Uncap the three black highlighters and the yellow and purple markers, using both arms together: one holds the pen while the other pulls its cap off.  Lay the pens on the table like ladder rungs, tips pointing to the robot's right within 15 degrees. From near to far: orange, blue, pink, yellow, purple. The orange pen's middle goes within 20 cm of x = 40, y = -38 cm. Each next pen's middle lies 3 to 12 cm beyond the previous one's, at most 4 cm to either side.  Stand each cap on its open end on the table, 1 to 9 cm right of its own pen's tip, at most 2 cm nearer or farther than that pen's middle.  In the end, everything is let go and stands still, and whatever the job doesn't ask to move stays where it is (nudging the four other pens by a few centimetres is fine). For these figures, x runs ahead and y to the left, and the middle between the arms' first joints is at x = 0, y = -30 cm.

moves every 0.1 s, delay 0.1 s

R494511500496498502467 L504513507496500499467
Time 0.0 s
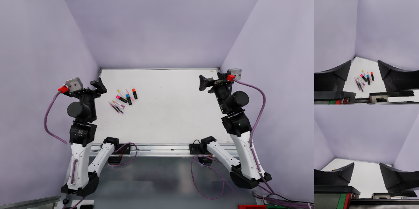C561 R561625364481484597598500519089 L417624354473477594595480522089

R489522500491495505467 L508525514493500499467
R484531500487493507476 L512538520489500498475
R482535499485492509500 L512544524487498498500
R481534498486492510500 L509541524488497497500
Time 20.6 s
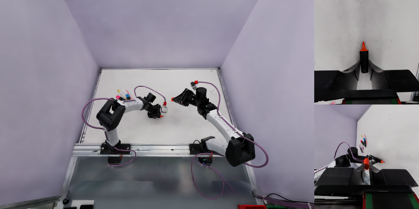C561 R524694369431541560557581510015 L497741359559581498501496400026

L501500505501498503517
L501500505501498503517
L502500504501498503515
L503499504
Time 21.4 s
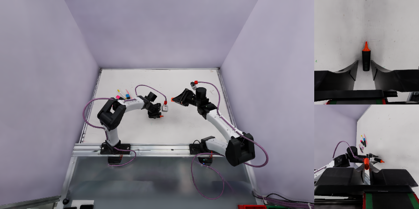C561 R524694369431541560557581510015 L496740361555584500506497400043

L487460506497478507510
L484462507497475507500
R499510498498501493490 L478470507497473508500
R498521495496501486490 L475476509497472508500
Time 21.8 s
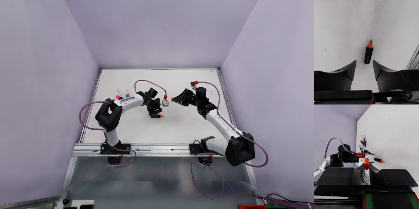C561 R524694369431541560557581510015 L494731364548587507524495403055

R497532493494501478490 L473481511498472507500
R497541490492500473490 L470483515499471506500
R500546489490500470490 L468485518500470505500
R504548489490501469490 L469485520502470505500
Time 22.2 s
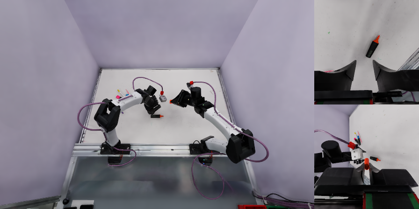C561 R521701367438555557570571507015 L487729367537592514547495412055

R506548488490501469490 L469485521503470504500
R507547487491501468490 L470486521504471503500
R507546487491501468490 L470486521505471502500
R508544488491500468490 L470486522506471502500
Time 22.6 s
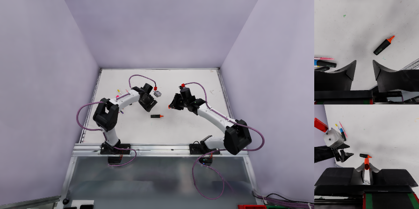C561 R520713364455574550586551503015 L478729372526594522570497428055

R510543489490500468490 L470486521508471502500
R511543489490500468490 L470487521508470501500
R512544489490500468490 L469487522509470501500
R514544488490499468490 L469489523510470500500
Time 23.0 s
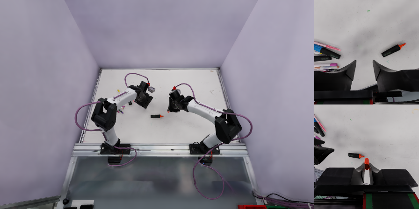C561 R519725362476588541597526501015 L470728377516594531586502449055

R516546490491500474490 L468491523511471500500
R517546491493500479490 L468492522512471499500
R516539492496501486490 L468492521512471499500
R513530494499501490490 L468492521513471499500
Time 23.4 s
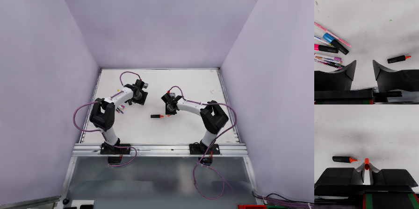C561 R520739361495594532600505501015 L461727382506592539596505474055

R510519494501500494490 L468492522514471498500
R510514493501500494490 L468494521515471498500
R511511491499500494490 L468495521516472497500
R511510491499500494490 L469496522517472497500
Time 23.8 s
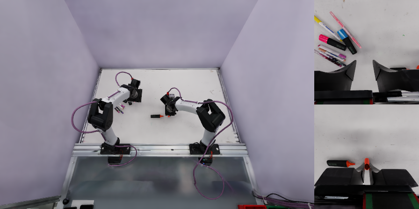C561 R520742362497594533600503501015 L452728387495589546600506500055

R512510490498500494490 L477494517514479498500
R512510490498500494490 L479496517514481497500
R511509490498500495490 L482497515514483497500
R511509490498500495490 L481500514514483497500
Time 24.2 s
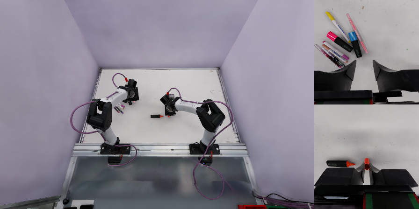C561 R520743362498594534600502501015 L446729390487585552598503519055

R511509491497500496490 L484498511512486499500
R511509491497501496490 L487495512512488499500
R511509491496501496490 L489495511511489499500
R511509491496501496490 L488498510511489499500
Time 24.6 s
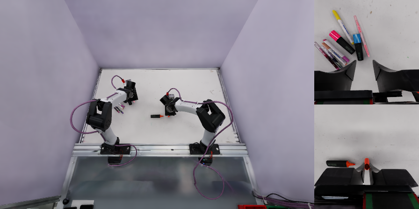C561 R520743362498594535600502502015 L444731392483582555595499530055

R511509491496500496490 L486499509510489499500
R511509491496500496490 L485500508510489499500
R511509491496500496490 L486500508510490499500
R511509491496501496490 L488498507508492500500
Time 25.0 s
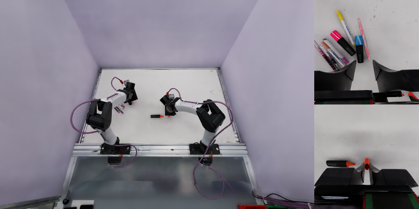C561 R520743362498594535600502502015 L442733393480579558593496537055

R511509491496501496490 L491496506507494500500
R511509491496501496490 L492494506506495501500
R511509491496500496490 L492495504505496501500
R511509491496500496490 L491496503505497501500
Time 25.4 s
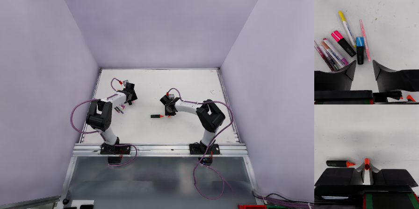C561 R520743362498594535600502502015 L441733394479578559591494540055

R511509491496500496490 L492496503504497501500
R511509491496501496490 L492496502504497501500
R511509491496501496490 L495494503503498501500
R511509491496501496490 L498494502503499501500
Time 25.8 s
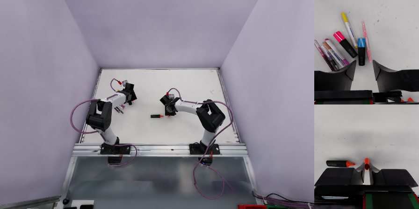C561 R520743362498594535600502502015 L440733394477577560590494542055

R511509491496501496490 L499496501
R511509491496500496490
R511509491496500496490
R511509491496500496490 L501502499
